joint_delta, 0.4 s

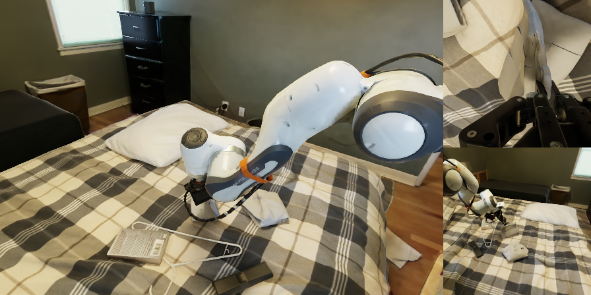R joints 18 56 -4 -81 -36 145 56, 749 140 120, 30 -32 -90, 25 94 -25, 9. Camera 198 550 724, 64 -57 -52, -63 -77 6

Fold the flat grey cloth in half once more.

R541635481685492445515491
